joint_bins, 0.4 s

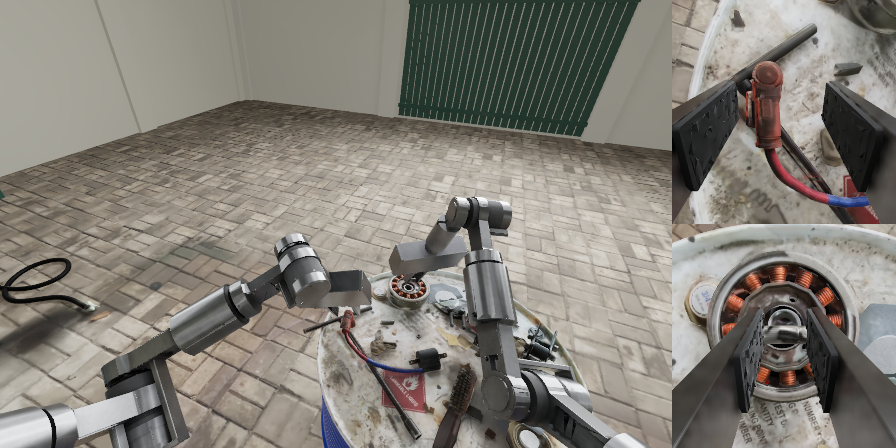R joints 153 -103 -75 -57 -15 94 -15, 701 -215 80, 40 8 -91, 20 -98 0, 23. L joints -132 -106 150 -82 -17 88 -60, 584 -33 85, 36 -31 -88, -18 -95 26, 47. Torso joints 286. Base. Camera 55 -2 688, 83 -1 -55, -1 -100 0

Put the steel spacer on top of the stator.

139 130 131 155 125 127 131 0 128 128 128 128 128 128 128 126 128 128 128 128
